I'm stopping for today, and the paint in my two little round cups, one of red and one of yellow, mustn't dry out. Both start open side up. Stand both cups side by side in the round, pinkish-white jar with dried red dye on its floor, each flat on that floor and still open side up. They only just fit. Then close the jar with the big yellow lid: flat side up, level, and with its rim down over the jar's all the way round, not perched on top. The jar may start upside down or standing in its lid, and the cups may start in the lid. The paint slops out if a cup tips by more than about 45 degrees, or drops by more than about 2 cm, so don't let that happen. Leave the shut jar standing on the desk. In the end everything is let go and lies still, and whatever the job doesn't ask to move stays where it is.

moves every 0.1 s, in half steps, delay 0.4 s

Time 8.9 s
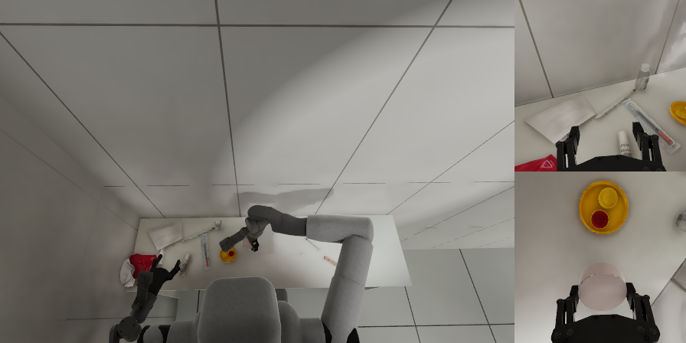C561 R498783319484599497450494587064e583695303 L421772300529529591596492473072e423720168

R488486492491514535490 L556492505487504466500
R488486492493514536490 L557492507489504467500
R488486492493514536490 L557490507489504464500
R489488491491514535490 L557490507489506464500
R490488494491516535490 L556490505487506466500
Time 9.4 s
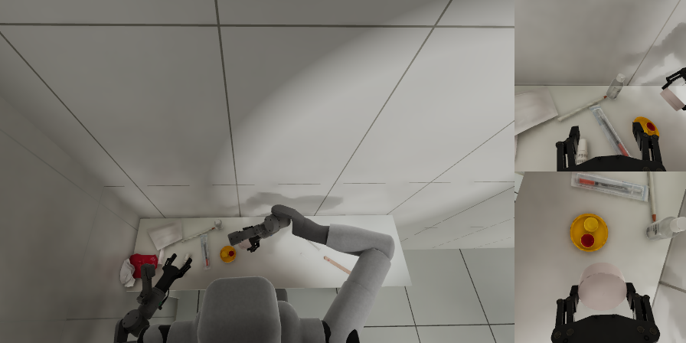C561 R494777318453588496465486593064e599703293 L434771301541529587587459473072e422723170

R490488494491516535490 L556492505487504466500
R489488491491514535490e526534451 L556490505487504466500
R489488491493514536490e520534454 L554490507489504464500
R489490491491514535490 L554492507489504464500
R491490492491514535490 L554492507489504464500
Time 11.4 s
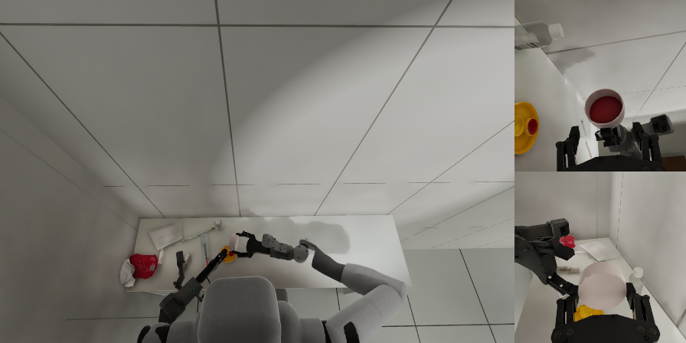C561 R484765313402508518518496598064e612727265 L477765305567504574508400498072e429742179

R499498502499502507490 L512496502498502493500e493504505
L506496502e492502504
L503496500
L502496501
L502496501
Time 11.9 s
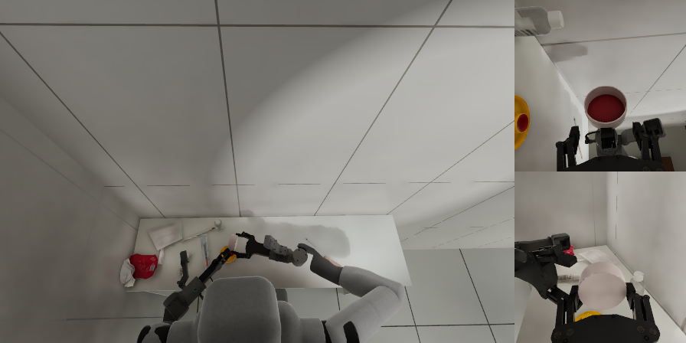C561 R483764313402501521521500598064e611729264 L480765305567501574501400500072e431743180

L502496501
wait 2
L504498508
L504496517
L505496525
L506498526
L504498520
L504500517
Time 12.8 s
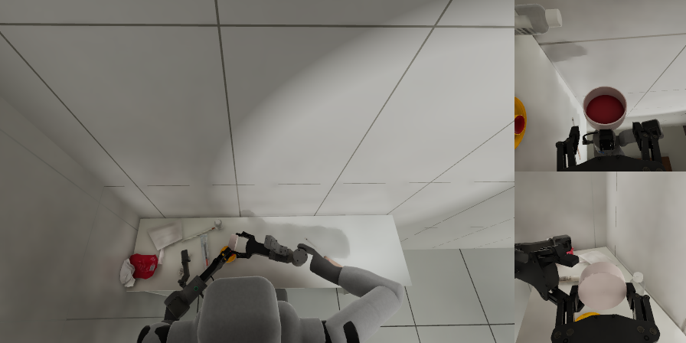C561 R483764313402500521521500598064e611730264 L481764307568500574500400500072e430744181

L504500514
L504500514
L502500513e490508512
L502500513e488508511
L504502511
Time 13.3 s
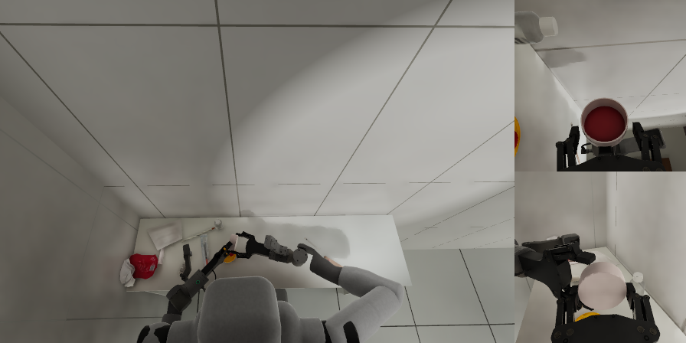C561 R483764313402500521521500598064e611730264 L482764312568500574500400500072e431748185

L504502511
L502502507500500500477
L499502504500500500477
L499500502500500500485
L499498502500500500488
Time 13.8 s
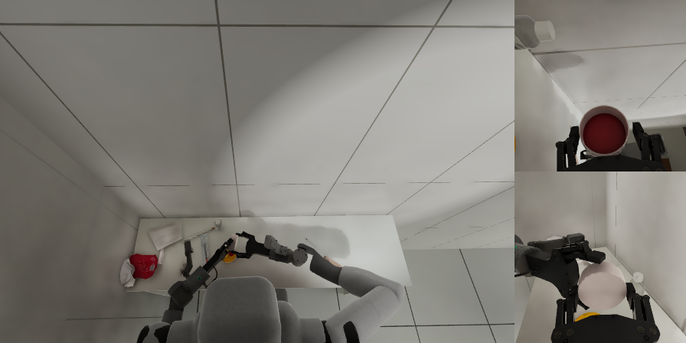C561 R483764313402500521521500598064e611730264 L483763315568500573500400500072e430750188

L499498502500498500488
L500498500501498498488
hold
hold
hold
hold
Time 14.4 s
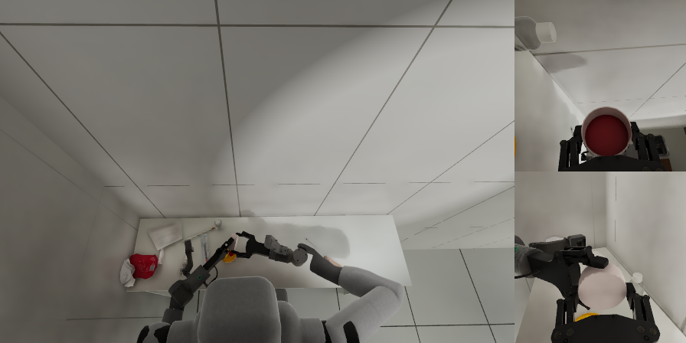C561 R483764313402499521521500598064e611730264 L483764315568500574500400500063e430751189

R498502499498500499514
R500502500498500499509
R500500500500500500507
R500496503
hold
hold
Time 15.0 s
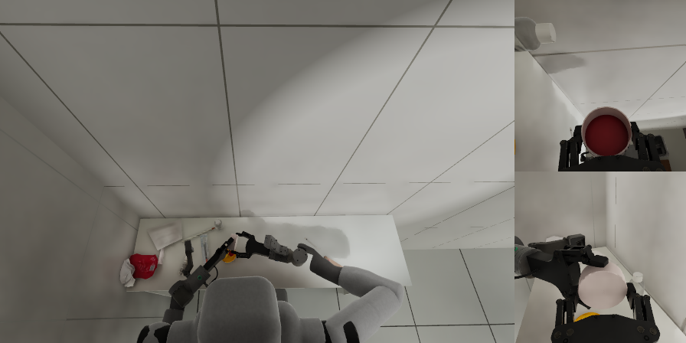C561 R483764313402500521521500598067e611730264 L483764315567499574499400500063e430751188

hold
R521500497
R541500492
R560504488500500497500 L501506498504504508490
R568502485501498496500 L505510497507504516490
R557504488 L506508500507504514490
R551508493500496487466 L510508498510506519490
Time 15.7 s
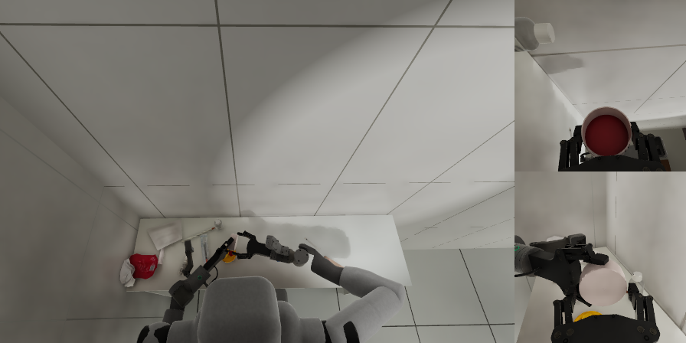C561 R485764313402500521521500598071e612728263 L483763315567499574499400500063e430751188

R553510493503492479466 L513516498515508529490
R550508503506490468477 L515514497518510531490
R540510508507486464494 L517514496518510531490
R535506511509484465500e511472491 L515514497518510531490
R535506511509486465500e508478491 L518514497517510533490
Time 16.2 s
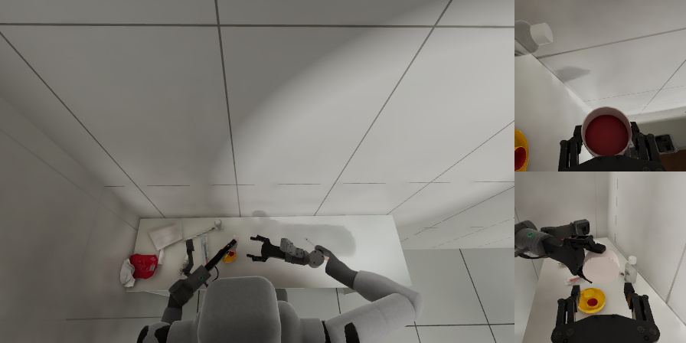C561 R500766310402507518518498598052e619719258 L484767315570506571515401493063e427751190

R533506510509488465500 L518514497517508533490
R533508510509486465500 L517514496518510531490
R535506511509484465500 L517516496518510531490
R535506511509486465500 L517516496518510534490
R532506512510486464500 L520514496517510533490
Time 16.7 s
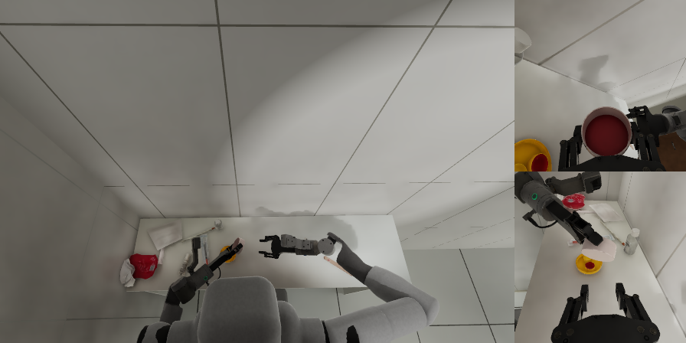C561 R510770311407537507503489599038e623710255 L488773314572517567542412477063e420751193

R532508509509486465500 L518514497518510531490
R526506506509486465500 L518514497518510531490
R524506502507484464500 L517516496517510533490
R518504497509484465500 L517514496518510531490
R518506497509484465500 L518514497518510531490
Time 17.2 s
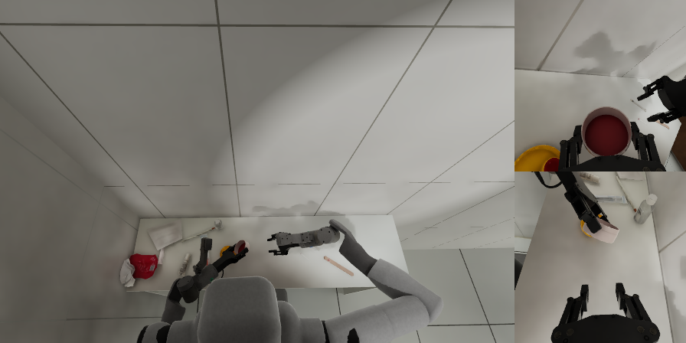C561 R520773313424565499486484598038e623707257 L492778312571529564563433460063e414751196

R519508493506484465500 L520514496517510533490
R518508494507486467500 L520514496517510533490
R518508494507484467500 L520514496518510531490
R519508493506484465500 L520516496518510531490
R508504496504490480500 L514508496509508518490
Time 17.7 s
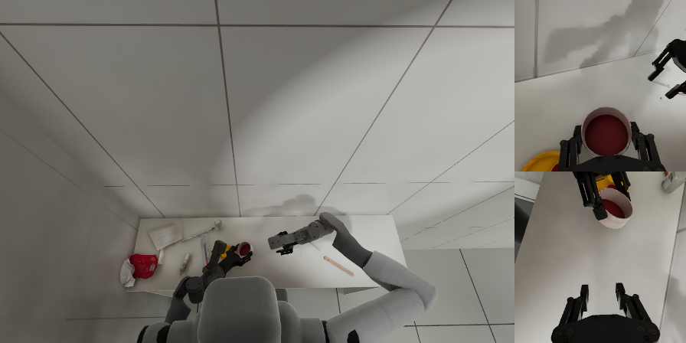C561 R527777312450587496468486594038e621706264 L496784311566540564575462447063e410752201

R505504497504492483500 L511508496507506516490
R515508497504492477500 L508510499512506520490
R511504493503490479500 L513510498510506519490
R505502497502494488500e489468525 L506508500505504510490
R504502495502494488500e489462525
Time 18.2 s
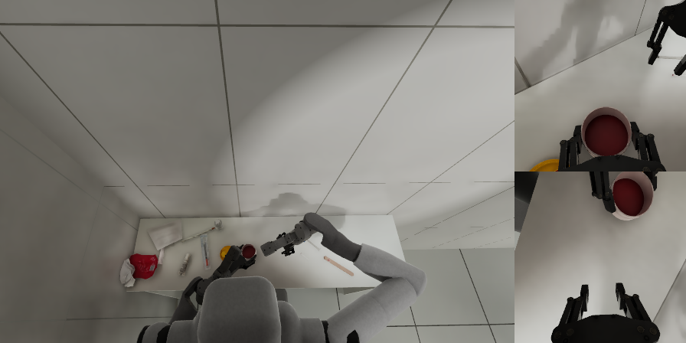C561 R532779312475597497455492589038e617706273 L499788310559548565577488438063e408753207

R514502502504494483500
R510504498504492483500
R511506496504492483500
R507504495502494488500e485466524
Re490470515
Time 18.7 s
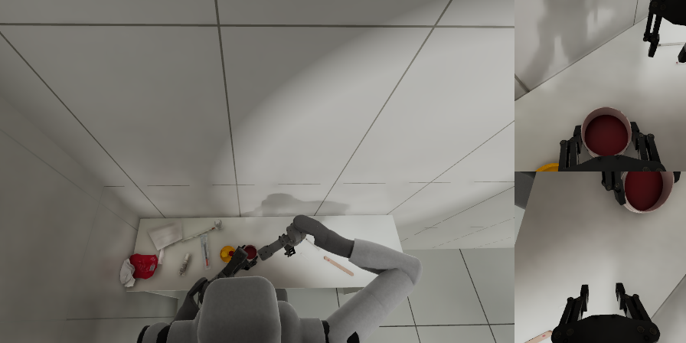C561 R535780311491600498449497586038e613702279 L501789310557550566576499435063e408754209

R503496505
hold
hold
hold
hold
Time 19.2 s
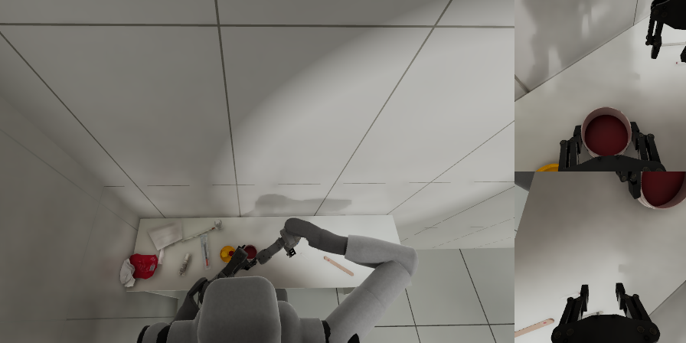C561 R537781310500600500445500583038e610697284 L501789310557550566576499435063e408754209

L500506500
L500512500
L500512497
L500510497
L501512496
L501514496
L501512496
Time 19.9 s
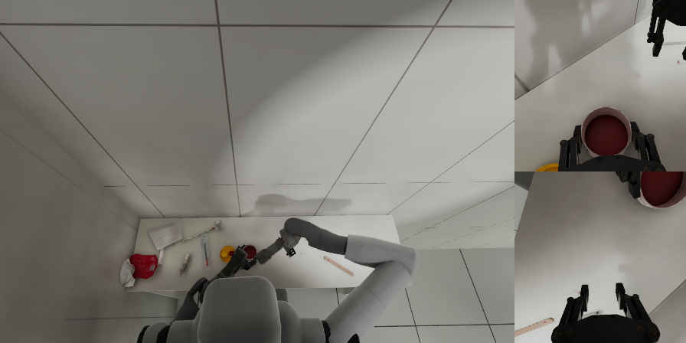C561 R537781311500600500445500583038e610697284 L500791310557550566576499435063e408754209

L501510496
L501510496
L501508496499500502514
L501506496499500502510
L503502497500500500508
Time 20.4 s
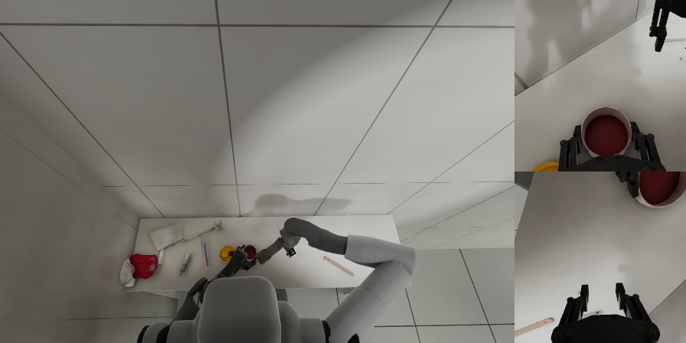C561 R537781311500600500445500583038e610697284 L500793311557550566576499435063e407754209

hold
hold
L503502497
hold
hold
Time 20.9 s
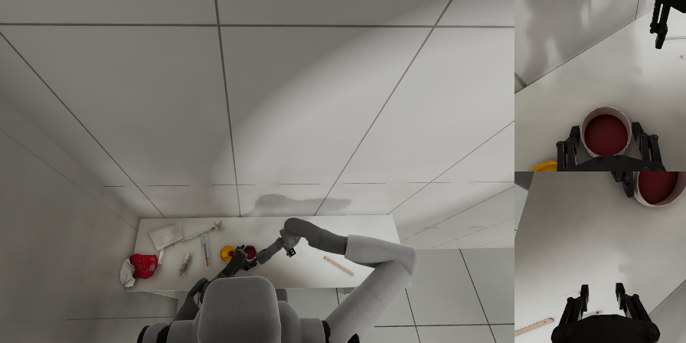C561 R537781311500600500445500583038e610697284 L500794310556550566576500435071e407754209

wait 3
R493502499500490500495 L494496492
R486502498500478500495 L488490487
R477502499500468500500 L483480486500494494500
R472502499500464500500e473470529 L483474486499490489500
R469504500500460500500e467464532 L485474484498482480500
R472502505501460498500 L486472486497476476500
R471502504501460498500 L477474491495474472500
R469502503503460500500 L463470500496474471500
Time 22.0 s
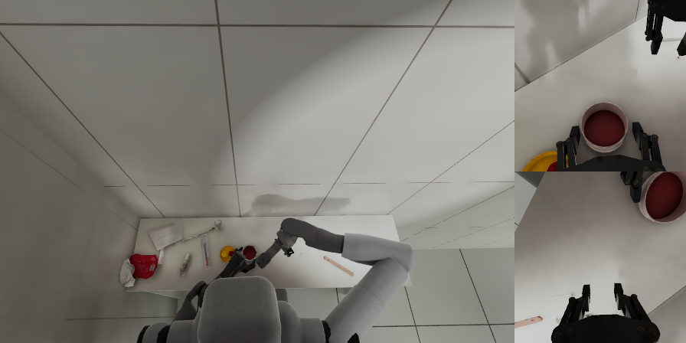C561 R533782310500600499431500573034e607696287 L498792308556549567578497437071e406752206

R473502501502466501500e466466524 L443476512495478478500
R476502501500470500500e466458521 L435478518497482482500
R483500504501472498500 L432478521500484484500
R480502502500474500500 L432482521499484486500
R482502500500476500500 L429480521499486486500
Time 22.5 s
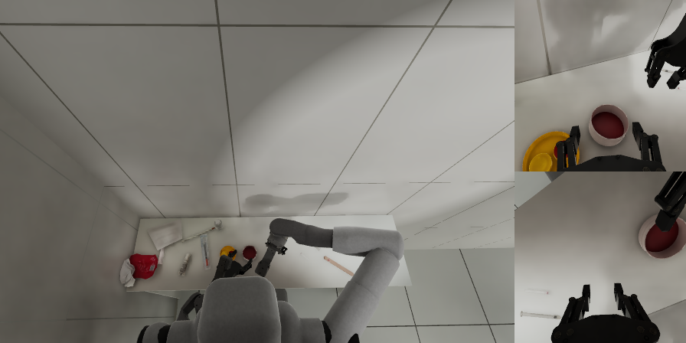C561 R525782310500600500410500544034e600691294 L492785306551539577586477454071e407745194

R480502502502476501500e469468515 L428478523500486487500
R486502501502482501500e472462511 L449486517501490493500
R490500505501482498500 L452484517499490492500
R486502501501478498500 L441480520499488486500
R480502502500476500500 L430478524500486487500
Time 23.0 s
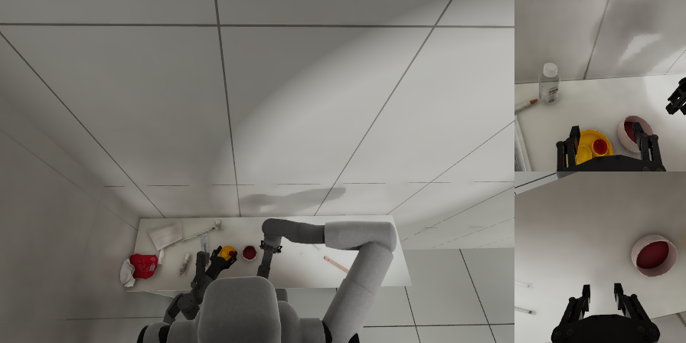C561 R520783309500600499402500522034e593686298 L475780311545533583587463468071e405739189

R486500498500482500500e477480509 L449486517501490493500
R486500501502482501500e475476508 L449486517499490492500
R484502500500478500500 L439482519499486486500
R480502502500476500500 L428480523499484486500
R486502501500484500500 L449486517499490492500
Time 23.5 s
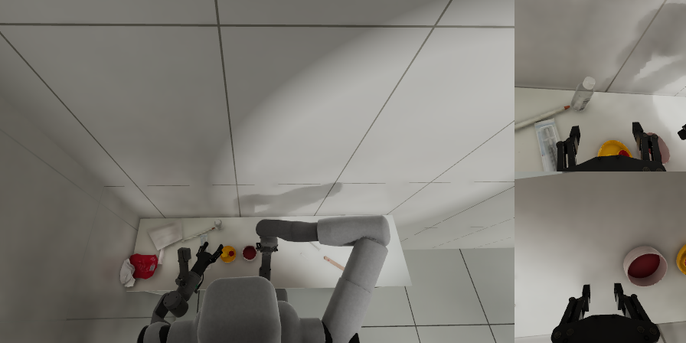C561 R517783310501600500400501504033e587681301 L461776316540530587586454477071e404735186

R486502498500482500500 L449486517501490493500
R480502499500476500500 L439482519500488487500
R479502497500474500500 L428480523499486486500
R486502498499484502500 L449486517499490492500
R484502497499484502500 L450484518499490492500
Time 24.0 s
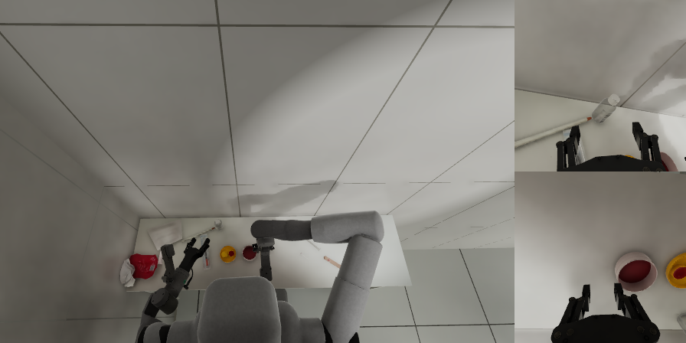C561 R513784310501600500401501487033e582678302 L448772320534527590582444486071e405734185

R480504499502478501500e479494506 L439480522500486487500
R477504496500474500500e475496508 L425476526502484486500
R487502500500482500500 L448482518501490490500
R482502500499476502500 L477488509
R474504496499466502500 L496494505
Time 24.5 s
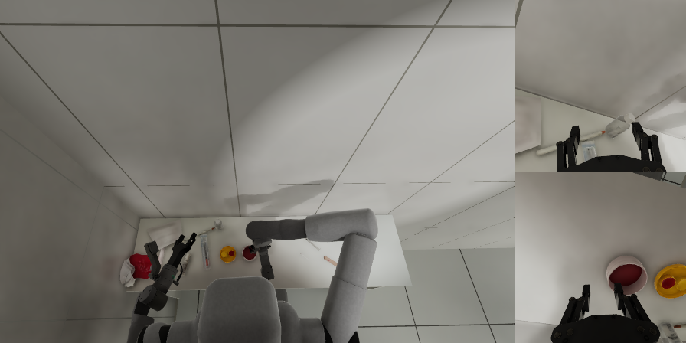C561 R509784310501600500405501469033e577678304 L434769324527526593576435496071e406734184

R466504497500462500500 L500496503
R465504494500460500500 L499496502
R465504494499460502500 L499496502
R467504496499460502500 L499496502
R467504496499460502500e479528509 L499496502
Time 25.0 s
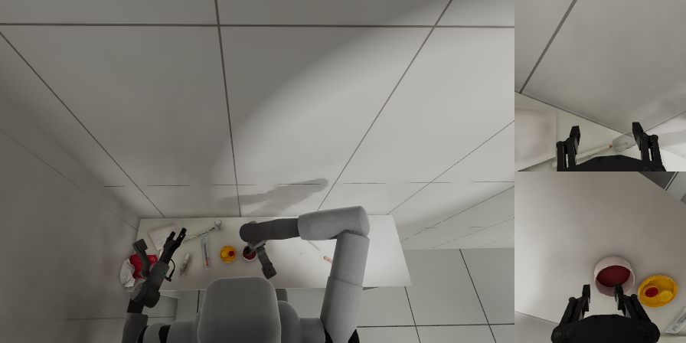C561 R504785310501600501416501446033e572678305 L426767327523525594572431500071e406735185

R467506496497460500500e479532509
R465506491497462500500
R465504494500462500500
R467504493499460502500
R467506493497460500500
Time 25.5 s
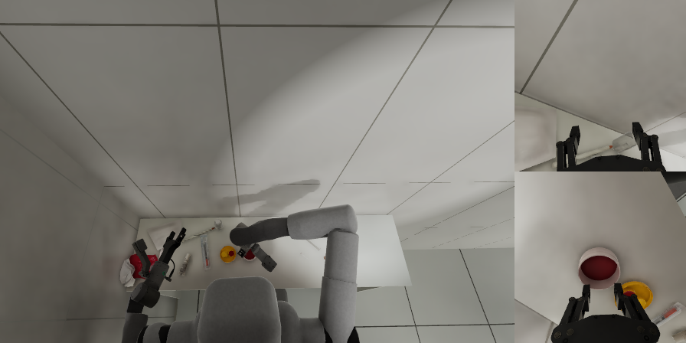C561 R496785310500600501441501419033e565681307 L426767327523524594572431500071e406736185

R467506493497462500500
R465506491497462500500e469514503
R467508490497462500500e463498500
R471506497500466500500
R484504497498480499500
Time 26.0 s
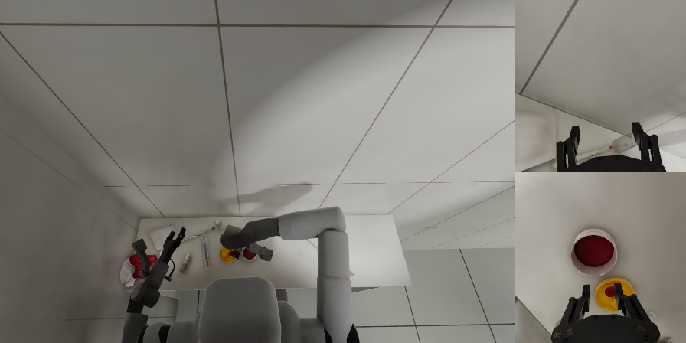C561 R488786310500600502474502403033e559688309 L426767327523524594572431500071e406736185

R488508495498490499500e471474497
R488512498e467464496
R492510504501496498500
R493508502501496498500
R492508501500496500500e475478495
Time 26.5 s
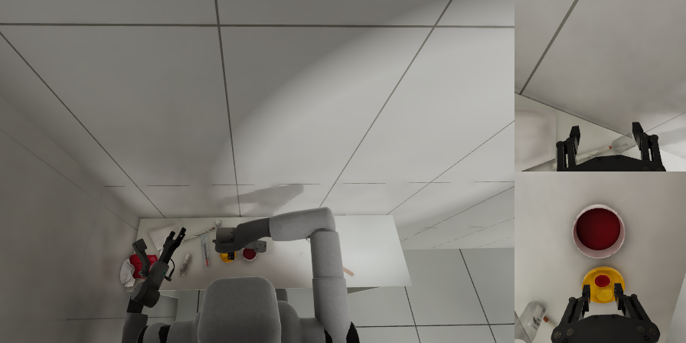C561 R481788308499600500501500400033e552689309 L426767327523524594572431500071e406736185

R491510498500496500500e474474494
R496508505501496498500
R496506502
hold
hold
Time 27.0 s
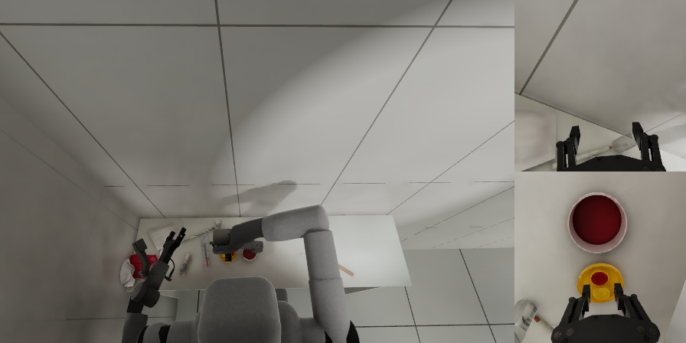C561 R478791308499600500504500400033e546684308 L426767327523524594572431500071e406736185

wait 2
R497504497
R497508497
R496510499
R496512499
R496508499e488496498
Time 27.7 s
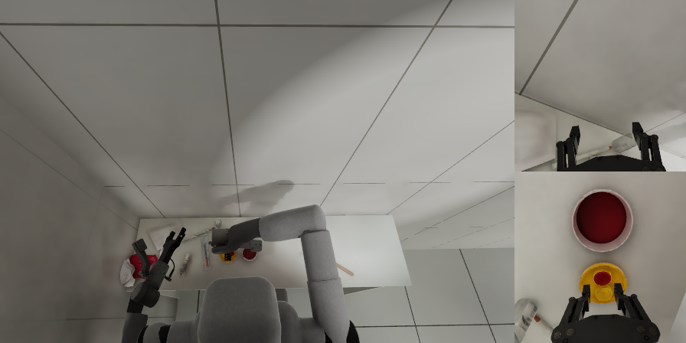C561 R477791309500600500506500400033e544683307 L426767327523524594572431500071e406736185

R498510499e491496498
R503510503
R503506503
R504506501
R504506501
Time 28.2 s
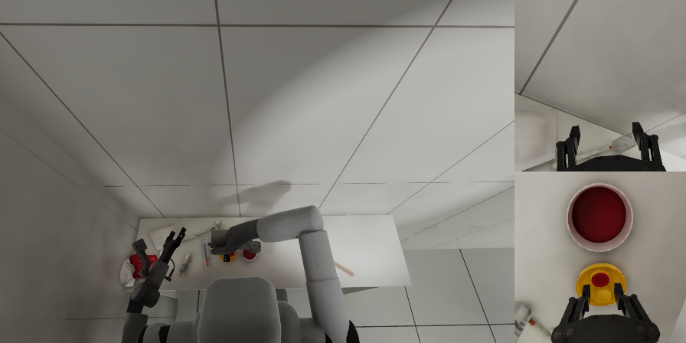C561 R476794308500600500506500400033e542684307 L426767327523524594572431500071e406736185

R508504499
R508502499
R506502500500498500484
R503500500500498500484
R501500498500500500490
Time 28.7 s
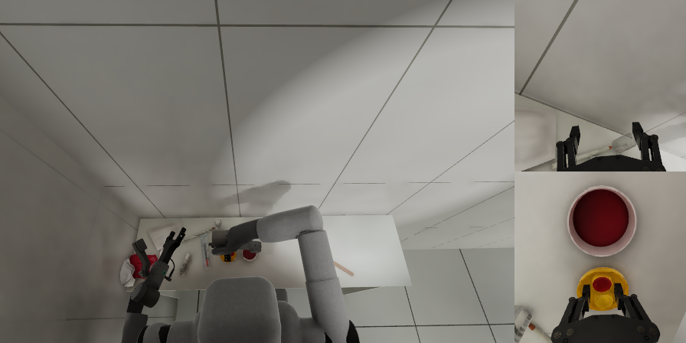C561 R477795308500600500506500400033e542684307 L426767327523524594572431500071e406736185

R502498501500500500494
R502498501500500500494
R500498500500500500494
R500500500500500500504
hold
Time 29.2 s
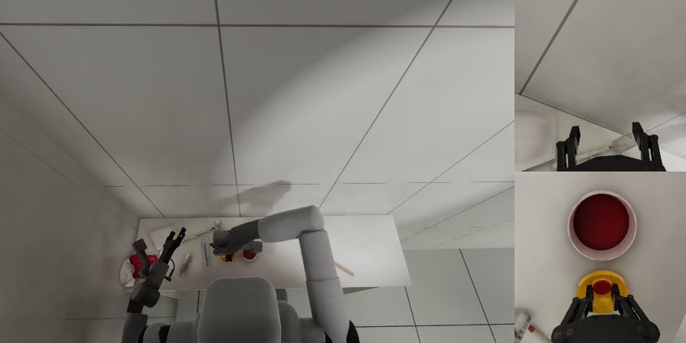C561 R478796308500600500506500400024e542684307 L426767327523524594572431500071e406736185

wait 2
R500488500
R500476500
R502464501
R503458500
R520464501
R536472501500502500500
R556488503
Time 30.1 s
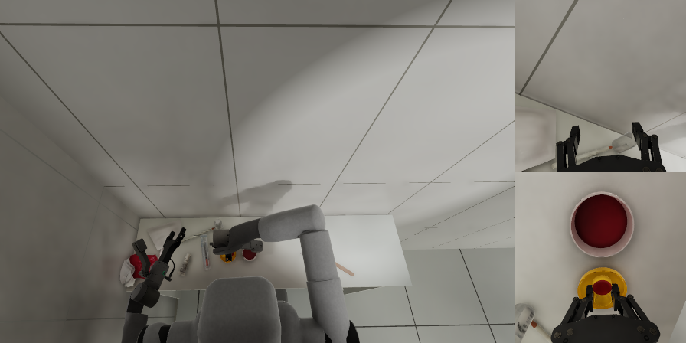C561 R478793308500600500506500400024e544682307 L426767327523524594572431500071e406736185

R558498502503504500500e541470495
R556504503e534472494
R534502503
R527502502
R526504501
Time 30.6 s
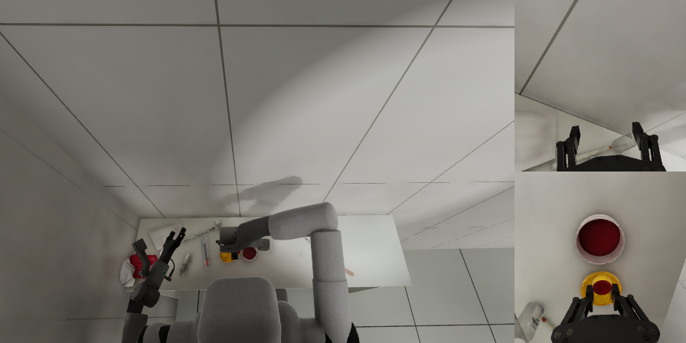C561 R486786308499600500505500400024e551676307 L426767327523524594572431500071e406736185

R527504502
R523504501e508486496
R518504500498502499500e504484495
R516502500
R513502500
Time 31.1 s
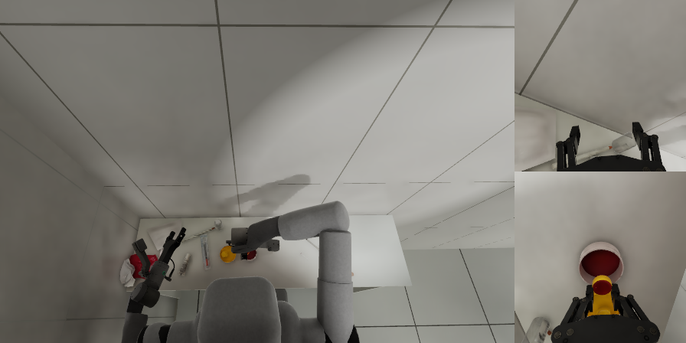C561 R495787309500600501504501400024e557673306 L426767327523524594572431500071e406736185

R513502500
R513502500
R511502499
R506502500
hold
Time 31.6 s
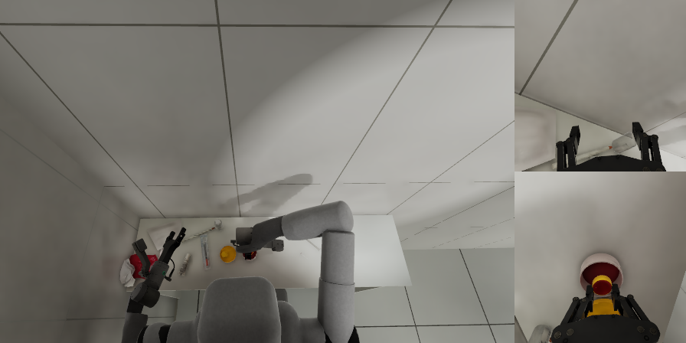C561 R499788309500600500503500400024e559671305 L426767327523524594572431500071e406736185

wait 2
R500504500
R500510500
R500514500
R502514501
R503512500
R503514500
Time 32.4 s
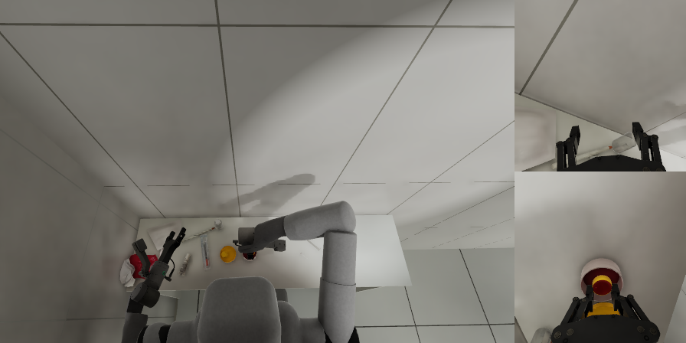C561 R500788309500600500503500400024e560671305 L426767327523524594572431500071e406736185

R504514501
R504514501
R502514501500500500508
R502514501
R500514500e509518505
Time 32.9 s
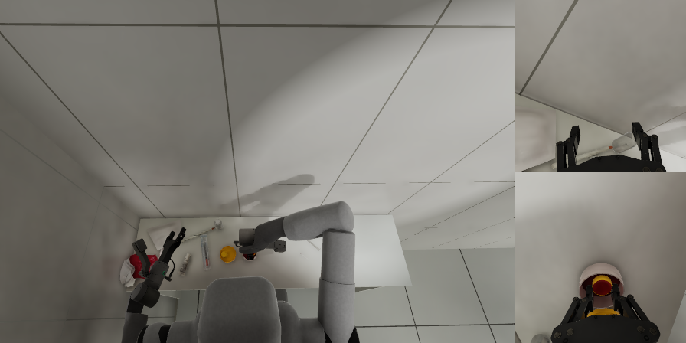C561 R501791309500600500503500400024e560673306 L426767327523524594572431500071e406736185

R500514500e509520505
R498512499
R500508500499502502514
hold
hold
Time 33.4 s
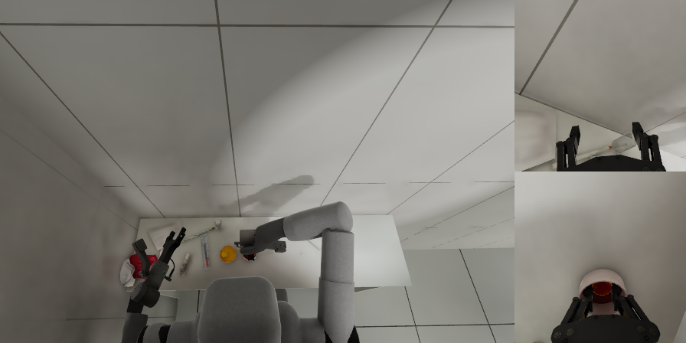C561 R501794309501600501504501400024e560675307 L426767327523524594572431500071e406736185

R502500501500500500493
R502500501500500500491
R500500500500500500494
hold
hold
